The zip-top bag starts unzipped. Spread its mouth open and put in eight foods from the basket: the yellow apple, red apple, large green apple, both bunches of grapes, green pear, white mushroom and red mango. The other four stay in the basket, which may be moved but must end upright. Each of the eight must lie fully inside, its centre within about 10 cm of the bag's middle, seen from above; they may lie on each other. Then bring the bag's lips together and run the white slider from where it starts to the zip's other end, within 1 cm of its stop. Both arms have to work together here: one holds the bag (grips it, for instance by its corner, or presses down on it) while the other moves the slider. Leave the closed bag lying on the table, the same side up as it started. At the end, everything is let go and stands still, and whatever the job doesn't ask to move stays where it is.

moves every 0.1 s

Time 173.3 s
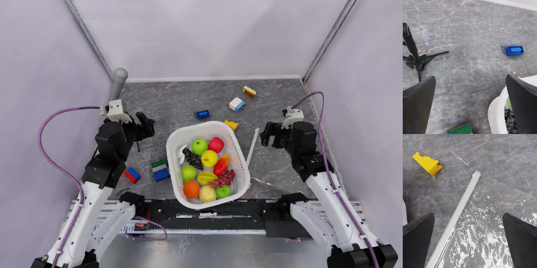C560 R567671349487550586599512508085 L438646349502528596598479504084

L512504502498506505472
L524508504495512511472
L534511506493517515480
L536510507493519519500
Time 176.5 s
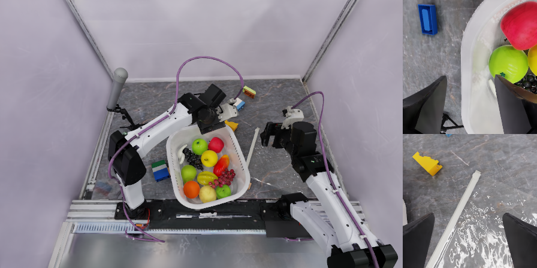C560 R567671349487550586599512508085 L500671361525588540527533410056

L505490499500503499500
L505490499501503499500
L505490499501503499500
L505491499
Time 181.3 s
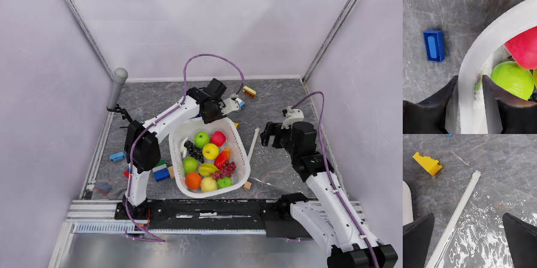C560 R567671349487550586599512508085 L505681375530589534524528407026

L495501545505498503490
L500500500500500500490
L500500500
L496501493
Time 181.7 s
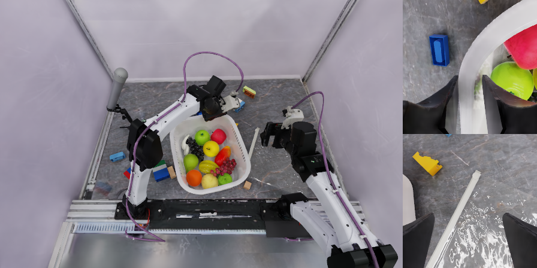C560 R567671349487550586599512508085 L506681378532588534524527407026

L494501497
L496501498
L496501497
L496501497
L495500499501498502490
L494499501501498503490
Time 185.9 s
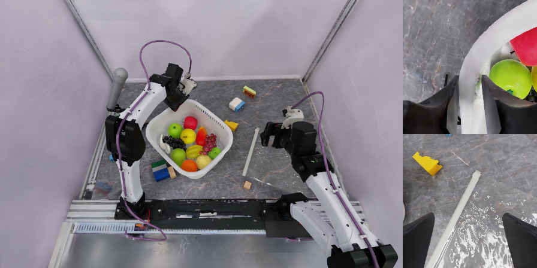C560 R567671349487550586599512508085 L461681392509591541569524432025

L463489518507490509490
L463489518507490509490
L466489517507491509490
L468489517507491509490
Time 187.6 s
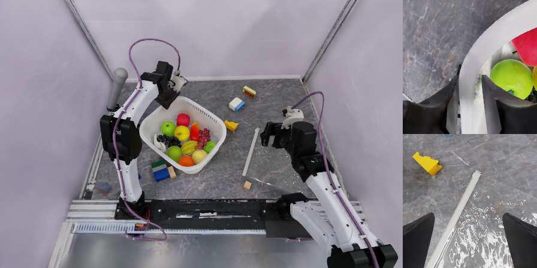C560 R567671349487550586599512508085 L451680395502590543575527440025

L488491511506497507490
L492493508505498506490
L495496505503499504490
L497497504503499503490
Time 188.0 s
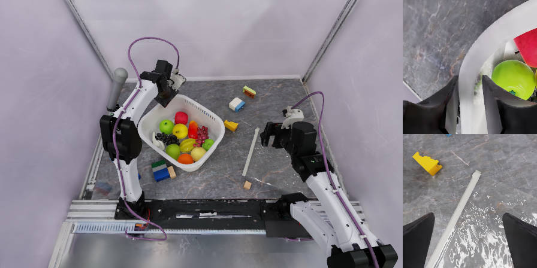C560 R567671349487550586599512508085 L448679397498589546575532442026

L499498503
L500499502
L502499501
L503500500
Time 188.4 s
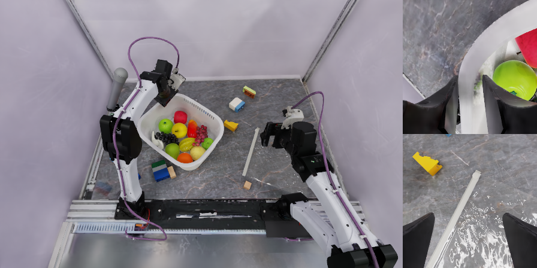C560 R567671349487550586599512508085 L447678398495588547575534443027

L503500500
L503500500
L503500500
L503500500
L503500500
L503501499
L503500500
L503508499
L503515499
L502515499500501499530
L502511497499500499529
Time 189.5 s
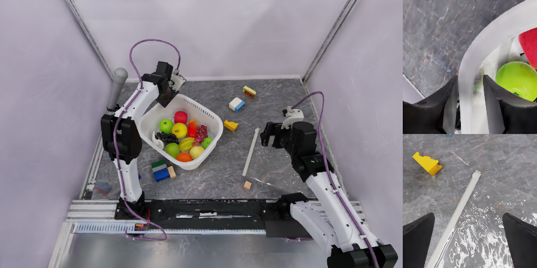C560 R567671349487550586599512508085 L446680400493586551573539444041

L503506494497499498527
L509509487493501493500
L512511483491502492500
L513511483491503491500
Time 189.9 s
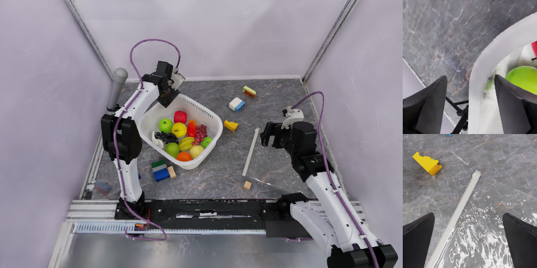C560 R567671349487550586599512508085 L445679402489584554573544447056

L513511483491503492500
L515498478491503492500
L517483473491503492500
L516477474493502493500
L522464474496501491500
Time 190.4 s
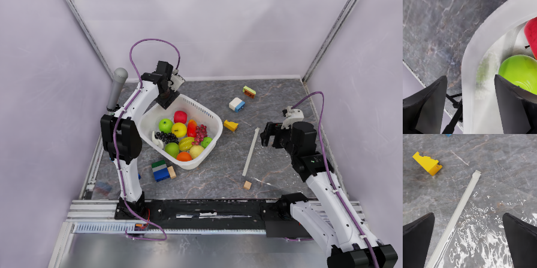C560 R567671349487550586599512508085 L445678398489587548573540445056

L530459471497501490500
L529464472496501490500
L536471470494500488500
L540481467492499487500
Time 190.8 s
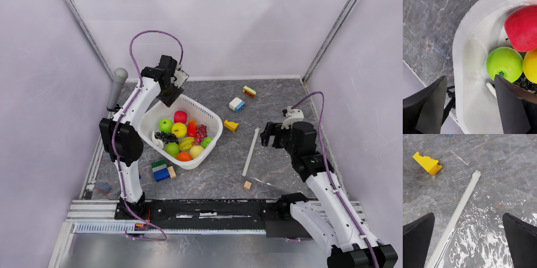C560 R567671349487550586599512508085 L452669393493587548575536445056

L546487463490498485500
L539492468491499487500
R507506497497499499460 L540493468490498486500
R513513493494498497460 L540493468489498486500
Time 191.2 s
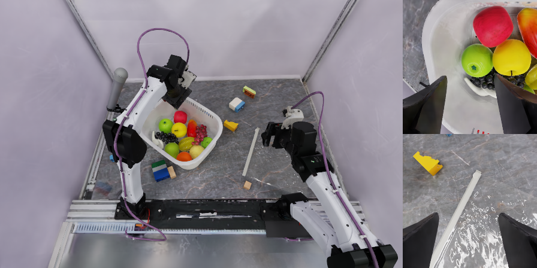C560 R568671349487550585599513508060 L462667387499590544578528444056

R518519490491497496463 L546491465489497485500
R513518490491496496491 L539495470490498487500
R511520489490493496494 L541501468488499487500
R512522488489492496500 L541503467486498487500
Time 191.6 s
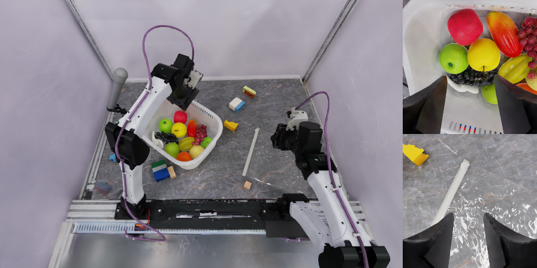C560 R574676347488557581599510507037 L472663380506591541581519445056

R515523487488492495500 L547500465486498486500
R511518489491493496500 L540500471488498488500
R509517488491492496500 L541501468487498488500
R510517488491492496500 L540502467486498488500
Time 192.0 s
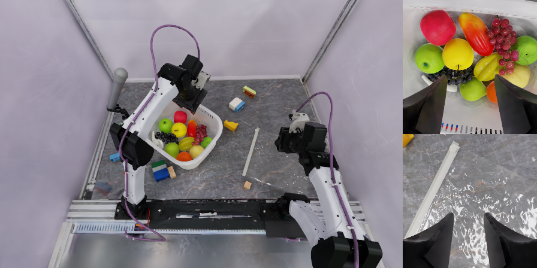C560 R579681344488565575599508509037 L482662374513592537584510446056

R515520487489492496500 L545500465485497487500
R511516489491493496500 L538501469487498489500
R510515489491492496500 L540501467486499489500
R511513489492492496500 L540501466486498489500
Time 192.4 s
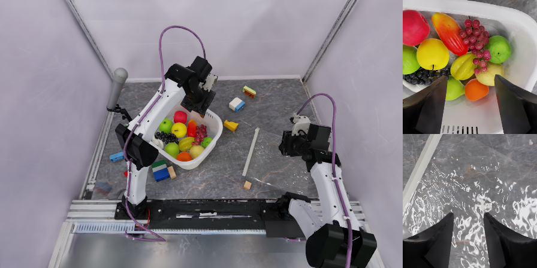C560 R584687341488572568599505512037 L492661369519593532585500448056

R515516489490492496500 L546500464485498487500
R512512491492493497500 L538501468487499489500
R511511491493492497500 L539502466486499489500
R512509492493492496500 L539501466486498489500
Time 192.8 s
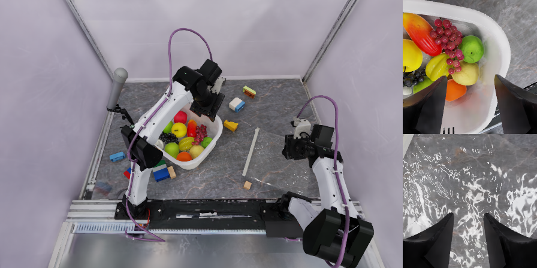C560 R589693338488579560599504514037 L502660362526592527586491449056

R516511491492492496500 L545501464486498489500
R512508493493493497500 L539501468487499490500
R509507496495493497500 L540502467487499490500
R507506499497493498500 L539502467486498490500
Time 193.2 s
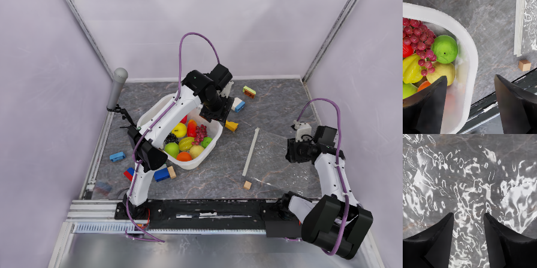C560 R593698335489584553598502517037 L512660356532592523586482452056

R508509499497494498500 L545500465486498489500
R506507500498495498500 L539500471488499490500
R503508501500496499500 L541500468487499489500
R501510503501497499500 L541500468487499489500
